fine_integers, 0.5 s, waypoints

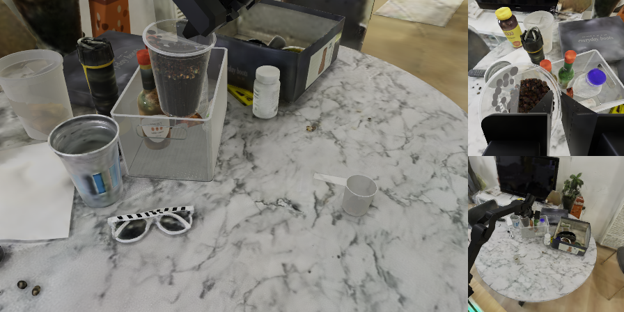R 608 89 225, 57 40 -72, 48 -87 -10, 4. Camera 160 383 437, 58 -49 -65, -64 -77 1
60770,8908,22500,-26116,-6069,-10065,410

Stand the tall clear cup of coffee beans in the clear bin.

61887,9084,17249,-26621,-5967,-8742,0
